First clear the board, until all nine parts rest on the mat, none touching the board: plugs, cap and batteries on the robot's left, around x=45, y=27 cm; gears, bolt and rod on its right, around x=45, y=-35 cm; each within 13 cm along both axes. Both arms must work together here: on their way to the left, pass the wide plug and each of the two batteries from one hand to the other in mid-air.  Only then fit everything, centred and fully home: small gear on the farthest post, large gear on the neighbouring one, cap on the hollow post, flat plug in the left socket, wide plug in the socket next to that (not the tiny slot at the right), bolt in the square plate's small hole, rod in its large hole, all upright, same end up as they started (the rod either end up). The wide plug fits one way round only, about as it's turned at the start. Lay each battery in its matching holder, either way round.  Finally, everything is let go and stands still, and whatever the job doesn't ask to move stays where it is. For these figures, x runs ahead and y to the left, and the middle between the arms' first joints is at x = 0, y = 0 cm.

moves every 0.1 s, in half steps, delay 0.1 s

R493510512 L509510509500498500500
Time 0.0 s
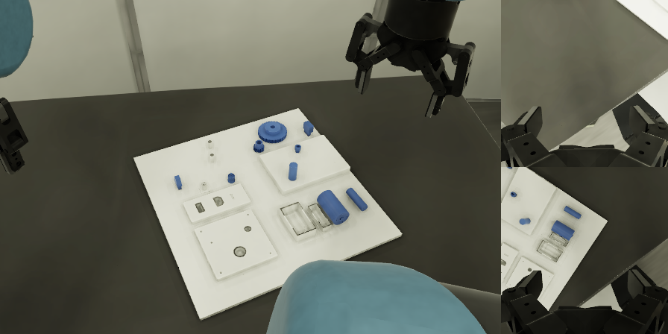C546 R551601377501600500584499446085 L425605356498600498586501448085

R489520521500496500500 L517522519500494500500
R473546552500488500500 L539554542500482500500
R462566572498480500500 L556578562500472500500
R446592597498472500500 L577602579500458500500
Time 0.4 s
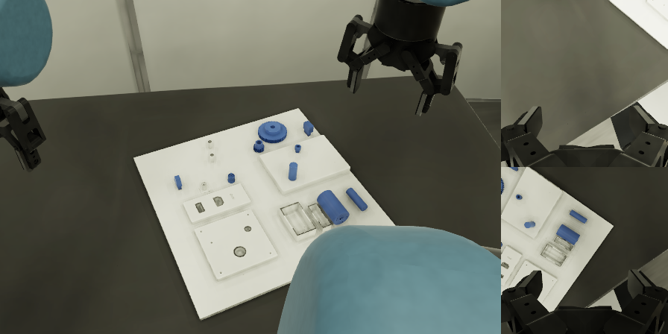C546 R549605383501600501586499449085 L429610361498600499589501454085

R440600605498466500500 L583610587500450500500
R437608612498458502465 L587618589500442498460
R437606612498456502465 L587618589500438498460
R437606612498454502468 L587618589500436498460
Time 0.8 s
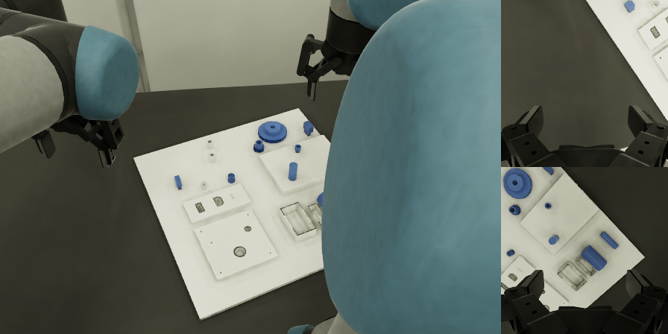C546 R540620400501600501594499466082 L441626375499600499598501479083

R435604612498454500483 L589618590500436500460
R437604612498456500500 L585614587500444500474
R437604612498458500500 L583610585500450500487
R439600606500464500500 L568594572500462500500
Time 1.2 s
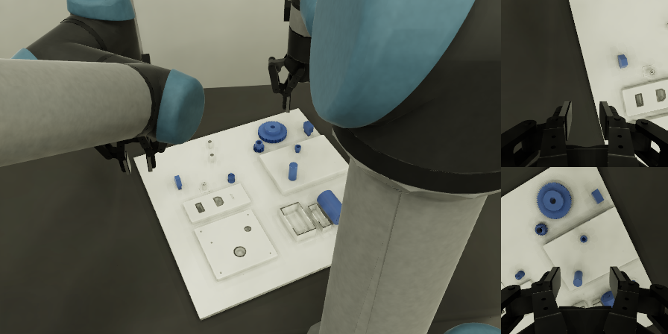C546 R527640423500600500600500496050 L459649394500600500598500522029

R442598603500468500500 L558580560500470500500
R455590577500478500500 L538552536498484500500
R466584558498486502500 L527536524498490500500
R482562525498494500500 L511516509
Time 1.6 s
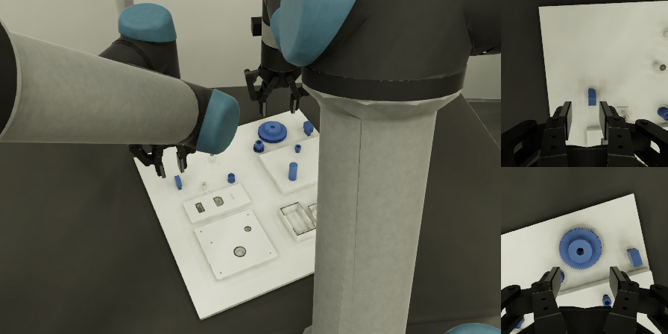C546 R518657440500600501599500514050 L468661404500600500592500538028

R491546511 L506510502
R498524498 L502504498
R498514496 L502504498
R498506494 L502504498
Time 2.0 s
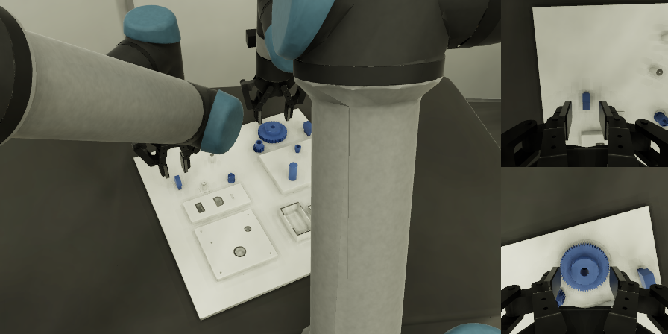C546 R517664443500600501599499516050 L469663405500600500592500539028

R498506494 L500504498
R500506494
R498506494
R498504496
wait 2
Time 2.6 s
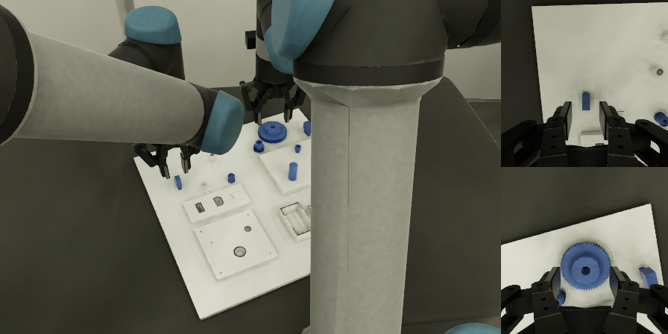C546 R516664443500600500599500516050 L469663405500600500592500539028

hold
R502510500 L500510498
R502520500 L500518498
R502524500 L502524500
R500520500 L502524500
R500514500 L502520500
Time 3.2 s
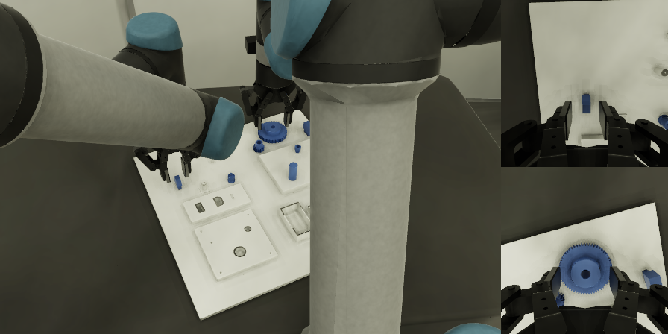C546 R516667443500600500599500516050 L469666405500600500592500539028

R500510500 L500514500
R502506500500500502491 L500508500
R502502500500500502491 L500506500
R502500500500500500485 L500504500500500500491
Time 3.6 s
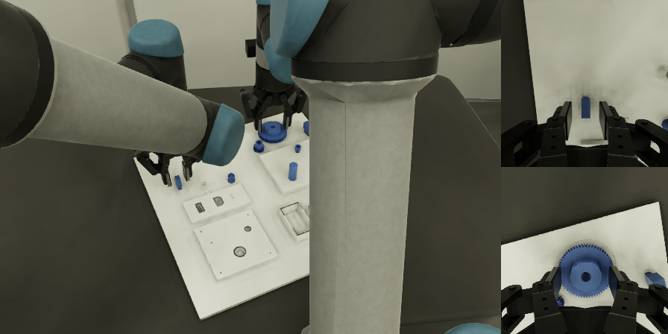C546 R516669442500600500599500516048 L470668405500600500592500539028

R500498502500500500493 L500502500500500500491
R500498502500500500477 L500500500500500500485
R500498502500500500483 L500498502502500500493
R502498500500500500485 L500498502502500500481
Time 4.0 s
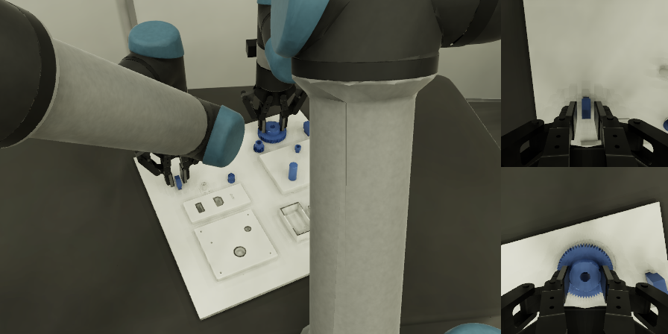C546 R516669442500600500599500516031 L469669405500600500592500539016

R502498500500500500486 L500498502500500500488
R500498500500500500486 L500498500500500500489
L500498500500500500491
L498498500502500500491
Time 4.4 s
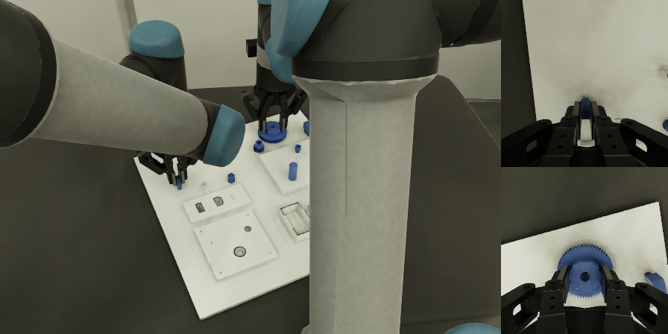C546 R517669442500600500599500516031 L470669405500600500592500539009

L500498502500500500491
hold
R500486502 L500486500
R500470502 L498474498
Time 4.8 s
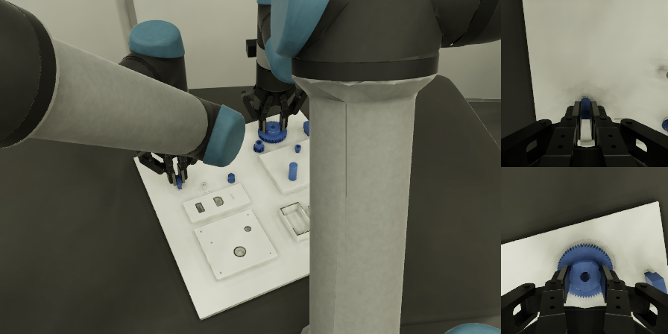C546 R517669442500600500599500516031 L470668405500600500592500539009

R528448494 L473456480
R559436486 L450448463
R608448475 L414458433
R632468468 L397476418
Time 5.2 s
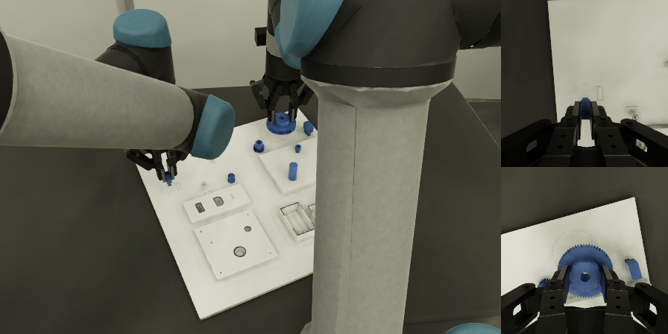C546 R521662441500600499599500516031 L466662402500600500592500539009

R651490461 L384492405
R653494461 L383496407
R645506463 L382498405
R638514464 L381498407
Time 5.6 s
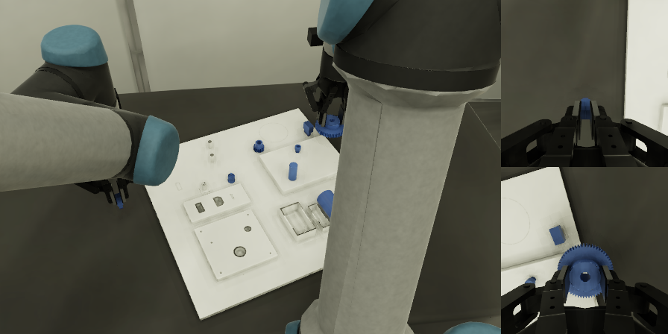C546 R549658434500600499599500516031 L444660384500600500592500539009

R602534474 L389502411
R573546480 L397508418
R531546492 L422526437
R514538495 L443538454
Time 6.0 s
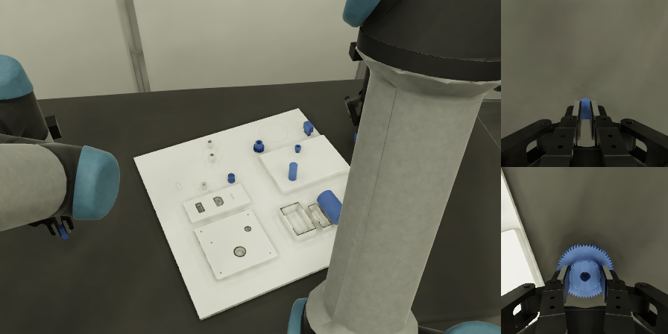C546 R566664430500600500599500516031 L425661369500600500592500539009

R502520500 L473540478
R500512498 L487532489
R500504498 L498518498
R500504498 L498510498
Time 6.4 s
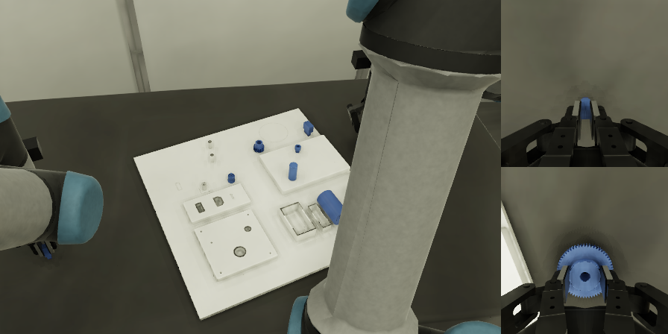C546 R567667430500600500599500516031 L420666365500600500592500539009

hold
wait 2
R500508500 L500508498
R500514500 L500514500
R500516500 L500516500
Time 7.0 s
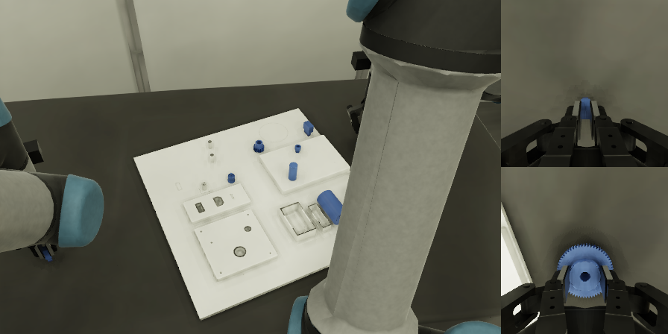C546 R567668430500600500599500516031 L420668364500600500592500539009

R500514498 L500514500
R500510500 L500510498
R500508500 L500506500
hold
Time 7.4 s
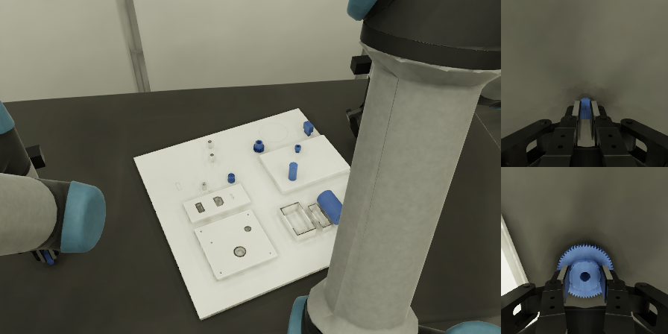C546 R567670430500600500599500516031 L420670364500600500592500539009

hold
R500500500500500500515 L500500500500500500515
R500500500500500500515 L500500500500500500515
R500500500500500500515 L500500500500500500515
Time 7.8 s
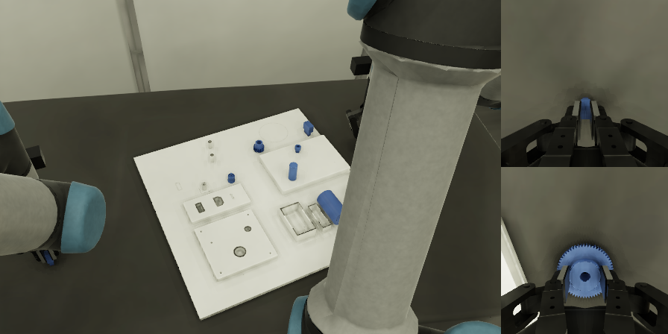C546 R567670430500600500599500516031 L420670364500600500592500539009

R500500500500500500506 L500500502500500500506
hold
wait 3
R500484500
R500468500
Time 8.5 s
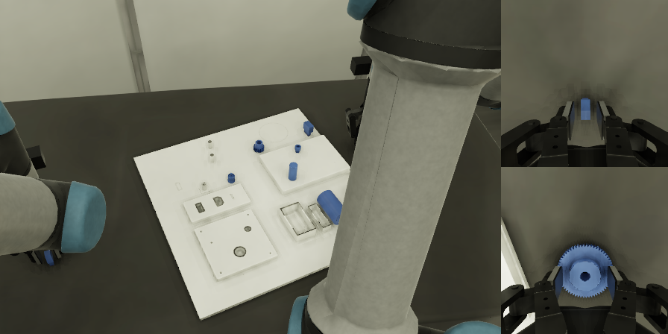C546 R567670430500600500599500516046 L420670364500600500592500539024

R464450500
R428442502
R378452503
R355468505
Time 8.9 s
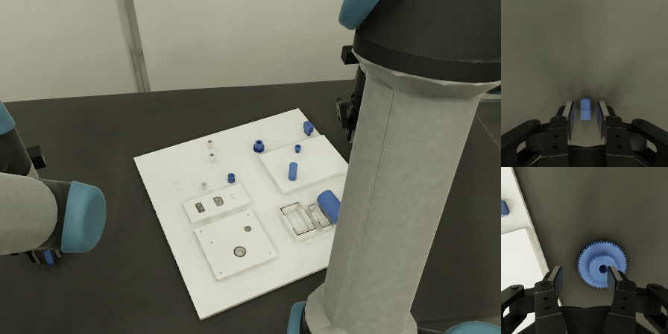C546 R559663429500600499599500516046 L420670365500600500592500539024

R337482504502500500487
R335484504502500500487
R341486504500500500489
R347490505
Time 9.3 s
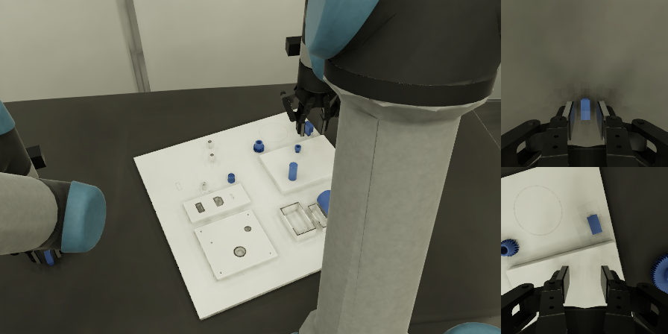C546 R531659430500600500599500516033 L420670365500600500592500539024

R378506503
R404520500
R450530501
R476528503
